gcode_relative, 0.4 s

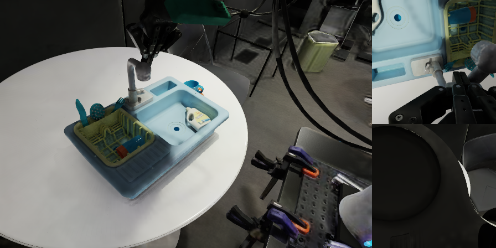R 605 60 275, 25 14 -96, 33 92 22, 0. Camera 319 436 547, 29 -65 -70, -86 -49 10

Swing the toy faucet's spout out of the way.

G91 G1 X27.8 Y32.3 Z0.3 A-5.0 B2.5 C-13.3 S0.2
